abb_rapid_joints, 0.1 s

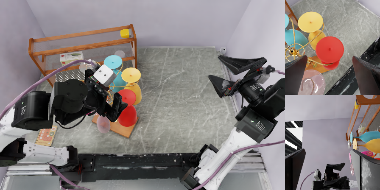R joints -44 44 74 -31 -70 91, 194 -257 474, 90 44 0, -1 2 -100, 89. L joints -77 62 97 -60 -30 -15, 131 73 411, 66 -66 -37, -70 -71 3, 89. Camera -189 -3 949, 51 -2 -86, -1 -100 2
T_ROB_R: MoveAbsJ [-43.7,43.7,74.2,-31.3,-69.9,90.6], vmax, fine, tool0;
T_ROB_R: g_MoveTo 89.2;
T_ROB_L: MoveAbsJ [-77.3,62.4,97.2,-60.0,-30.3,-14.7], vmax, fine, tool0;
T_ROB_L: g_MoveTo 89.1;

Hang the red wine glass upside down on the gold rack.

T_ROB_R: g_MoveTo 90.0;
T_ROB_L: MoveAbsJ [-79.4,62.4,97.6,-62.7,-33.0,-16.5], vmax, fine, tool0;
T_ROB_L: g_MoveTo 90.0;
